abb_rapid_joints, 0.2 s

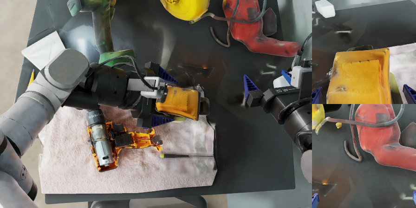R joints 24 -11 7 -134 -13 48 -93, 343 -216 138, 81 13 -58, 13 -99 -4, 103. L joints -35 38 -55 -63 -46 -57 31, 292 5 74, -13 -93 -35, -98 17 -8, 92. Camera 146 203 874, 17 -19 -97, -4 -98 18
T_ROB_R: MoveAbsJ [24.0,-11.2,7.1,-134.0,-13.1,47.7,-92.6], vmax, fine, tool0;
T_ROB_R: g_MoveTo 103.4;
T_ROB_L: MoveAbsJ [-35.2,37.7,-54.8,-62.8,-45.9,-57.4,30.8], vmax, fine, tool0;
T_ROB_L: g_MoveTo 92.3;

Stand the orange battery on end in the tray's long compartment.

T_ROB_L: MoveAbsJ [-35.4,37.1,-54.9,-62.0,-46.1,-57.1,31.0], vmax, fine, tool0;
T_ROB_L: g_MoveTo 91.7;
